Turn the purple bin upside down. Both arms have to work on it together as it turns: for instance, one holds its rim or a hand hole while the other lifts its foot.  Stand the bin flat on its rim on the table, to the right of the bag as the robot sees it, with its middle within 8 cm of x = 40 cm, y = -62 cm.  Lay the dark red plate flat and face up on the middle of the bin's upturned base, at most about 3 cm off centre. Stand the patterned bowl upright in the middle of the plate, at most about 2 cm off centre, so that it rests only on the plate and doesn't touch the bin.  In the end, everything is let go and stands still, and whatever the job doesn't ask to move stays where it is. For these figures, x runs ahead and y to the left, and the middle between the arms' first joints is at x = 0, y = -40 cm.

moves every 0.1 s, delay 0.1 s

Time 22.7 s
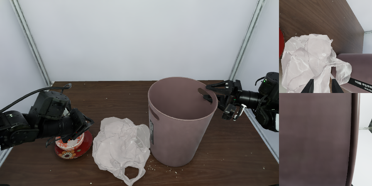C539 R558596369405500531500400502041 L458622355547563562568429520022

L540473503512488478495
L540472501512488477495
L541471498512488476500
L528474501510489480500
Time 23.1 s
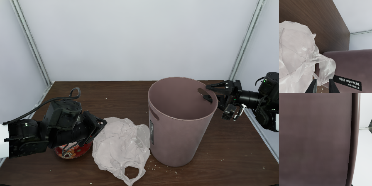C539 R558596369405500531500400502041 L471619353553551568556419516015

L527475499509489479495
L528475496509489479495
L535476489509491477500
L529479491507492480500
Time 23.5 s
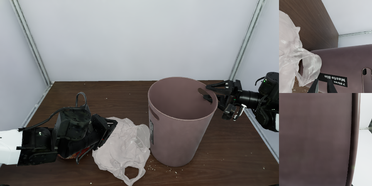C539 R558596369405500531500400502041 L482616350556539573545412512011

L526477491507492479500
L527476490506492478500
L534477483507493477500
L527479486505494480500
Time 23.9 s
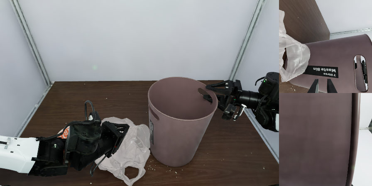C539 R558596369405500531500400502041 L492615344560528575535407508011

L526474486505493478500
L524468488505493477500
L527468485505494476500
L525471486503495478500
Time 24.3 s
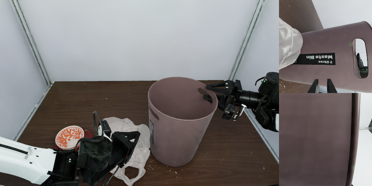C539 R558596369405500531500400502041 L501616338562519576526403504011

L519472490502495480500
L515471492502495481490
L512473493502495483490
L510477493501496485500
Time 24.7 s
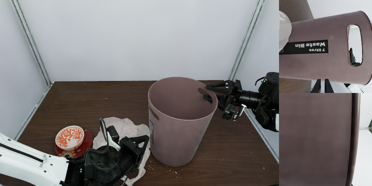C539 R558596369405500531500400502041 L507614334563511577516401501002

L509479494501496487500
L508479495501497488500
L508480495501497489500
L508482494501497489500
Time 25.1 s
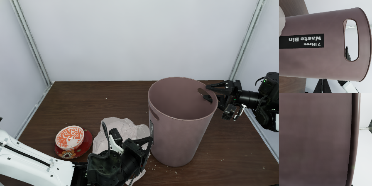C539 R558596369405500531500400502041 L510613333563507578510401500000

L507483495501497491500
L505483496501498492500
L502483498500498493500
L501483498500498493500
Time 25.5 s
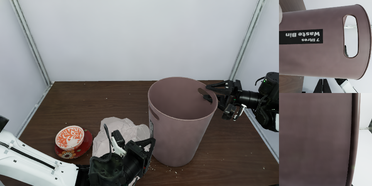C539 R558596369405500531500400502041 L512612332563505578507400500000

L501484498500498494500
L501484498500498494500
L501485498500498494500
L500489499500498495500
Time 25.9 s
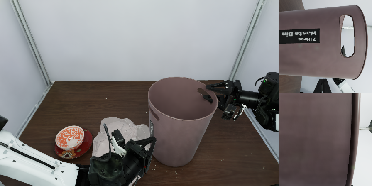C539 R558596369405500531500400502041 L512610331562503578505400500000

L499494500500499497500
L499497501
hold
hold
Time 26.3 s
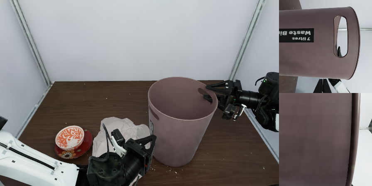C539 R558596369405500531500400502041 L512608331561501579501400500000

hold
R500500500500500500460
R500500500500500500460
R500500500500500500477
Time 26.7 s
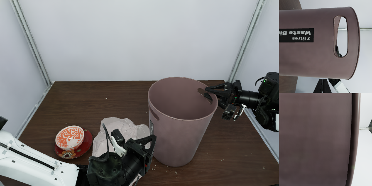C539 R558595369405500531500400501022 L512608331561501579501400500000

R500502500499500500480
R500502500499500500480
R500502500499500500480
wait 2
R500491500
R500480500
R500470500
R500461498
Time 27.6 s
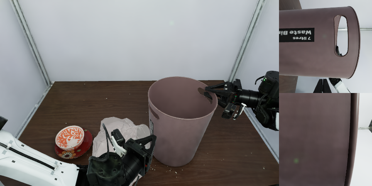C539 R558595369405501531500400503021 L512608331561501579501400500000

R503451505500501502490
R507444512499501503490
R510442519496501504490
R512445523492501505490
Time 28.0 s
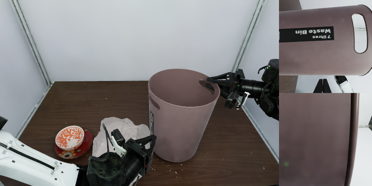C539 R558585372405501531501400506021 L512608331561501579501400500000

R514451524488501505490
R513453523486501505490
R513452521485500506490
R513451520485500506490
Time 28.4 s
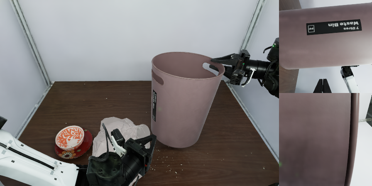C539 R561572381405501532504401515021 L512608331561501579501400500000

R513452519485500506490
R513452519484500506490 L504501505
R513452519483500507490 L508500510
R513454519481501507490 L512500514
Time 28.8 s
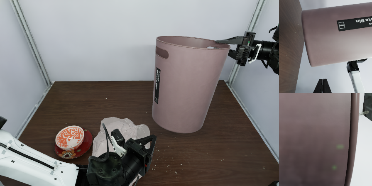C539 R564559389405501532508404525021 L512608331561501579501400500000

R513458518480501507490 L520498525
R513461516479501507490 L528501532
R513464515479501508490 L533507536
R512469512479501508490 L534511536500501504500
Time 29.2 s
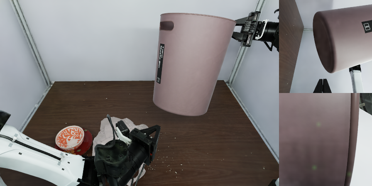C539 R567547398406500533513409539021 L518604340560499580498400499000

R510473509480501507490 L534511535500502504500
R509475507481501507490 L535510535499502503500
R508477504482501507490 L535509536499503503500
R508479503482501507490 L535509537499502503500
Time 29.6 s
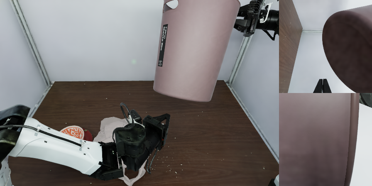C539 R569541402406500534517415549021 L525604350560499580499400499000

R509480503482501507490 L534511537499502503500
R508482502482501507490 L534512537499502503500
R508485500482501507490 L534514537499502503500
R507488499481501507490 L533514537499502504500
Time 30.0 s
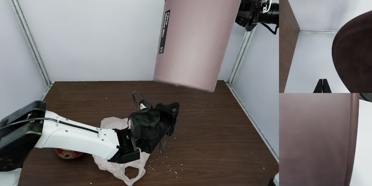C539 R570538405406500534521422558021 L535602362560499580499400499000

R506494497479501508490 L530505531499502503500
R506500496478501508490 L526496525499502503500
R505509493477501509490 L515486506499503503500
R504515490477502509490 L505480490498503503500
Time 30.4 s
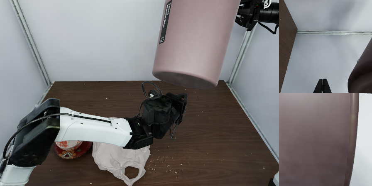C539 R571540407406501534525435572021 L543597371561498579498400499000

R503512484480502508490 L497482480498503504500
R501507477483503509490 L490473472498503503500
R500507474484503509490 L486463462499503500500
R500505475486502508490 L487467466
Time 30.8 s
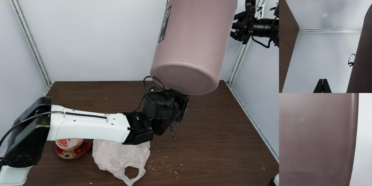C539 R572552407407503536531454583021 L542596367563505578505400502000

R497509478487501508490 L486469469500502497500
R496517480487501508490 L484471473500501496500
R496519482488501507490 L484475478500500495500
R494519481489500507490 L484475478500500494500
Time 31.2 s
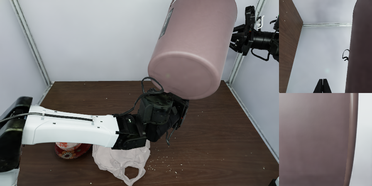C539 R572561403408503538536473589021 L539594356566510575511401504000

R493517479491500507490 L484475479501499493500
R492516478492500506490 L484478481500499494500
R491518478492500507490 L484478482500499494500
R491517479493500507490 L484478484500498494500
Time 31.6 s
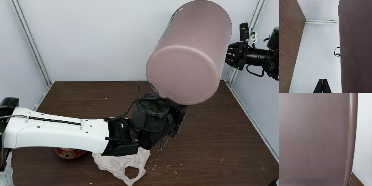C539 R571574399408503539539494592021 L536593349568513573512401506000

R491516480494500506490 L484480487500498494500
R491517479494500506490 L484480488500498495500
R491516479495500507490 L484480490500498495500
R493512480496501506490 L485481492500498495500
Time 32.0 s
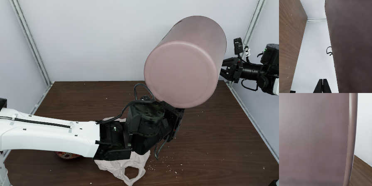C539 R569589395408504540540517590021 L533593344569515571514401508000

R492513480496500507490 L485481494500498495500
R492513481496501507490 L485481496499497495500
R493509482498501506490 L486483497499497496500
R493511481496500506490 L487483498499497496500
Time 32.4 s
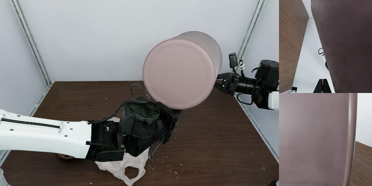C539 R567600391409505541540535585021 L530591342569517570514401509000

R494511482496500506490 L487484500500498496500
R495506484498500505490 L489486501500498496500
R494510483495500505490 L489488504500498497500
R493513483493500505490 L490489506499498497500
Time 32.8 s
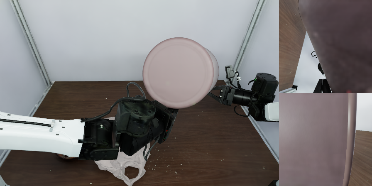C539 R566610386409506542539551577021 L527590341569518570515402510000

R492520480488501506490 L491491509499498498500
R492524480485501507490 L491491512498497498500
R493523481484502507490 L492491517498497498500
R493520482485502507490 L494490520498497498500
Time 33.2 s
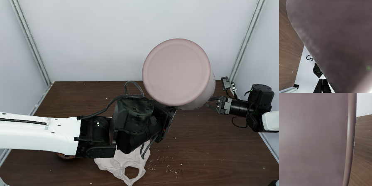C539 R564620381410510543538566565021 L526590342569520570517402512000

R492517482484503508490 L496490522498497498500
R492515482484503509490 L498488523498497498500
R492512483485503509490 L500490524498497498500
R492510484486503509490 L501494526498497499500
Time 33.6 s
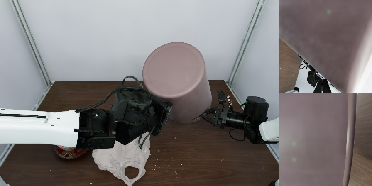C539 R562632375411516543535584542021 L524589347567523570518403515000

R492507485487504509490 L503501527498497500500
R491504486488504509490 L504510527497497502500
R491501487488504509490 L502516520497497503500
R492499490489505509490 L498520513497498504500
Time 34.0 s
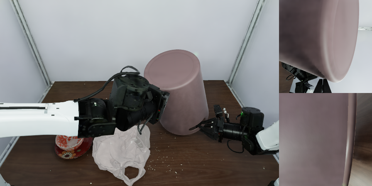C539 R559642368412523543531594514021 L523586354565523572516403516000

R492496491490506510490 L487516498497498503500
R492495492491506510490 L476513486497498503500
R493490495495505509490 L471510481497497503500
R494484500500504509490 L471499480498497501500
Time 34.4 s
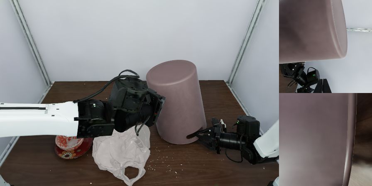C539 R557649362414528542525596487021 L519591354564528572520404520000

R496490502503503506490 L476491479500497499500
R497495502506501504490 L479496481500496500500
R498499502507501503490 L481502484500496502500
R499498501507501502490 L487505491500496502500
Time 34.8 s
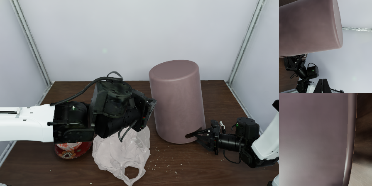C539 R556649362414526544520597483021 L512587347565528571518404521000

R500499500506501502490 L488505493500496502500
R500499500504501501490 L489505495500496502500
R500500500504501501490 L490504493500496502500
R501500500503501501490 L490503493501496501500
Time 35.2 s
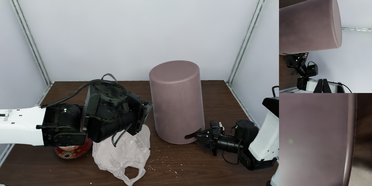C539 R556651362413523544519597486021 L509587344564529571519404521000

R501501500 L491503494501496501500
R501502500 L491504495501496501500
R501503500 L491503495500496501500
R501503499 L492504497500497501500
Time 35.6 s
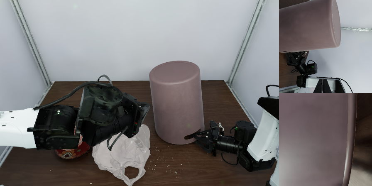C539 R556652363413522544519598488021 L507585341564528571519404521000

R501502499 L494505499501497502500
R502501499 L496506501501497502500
L497508501501497502500
L498508501501497502500
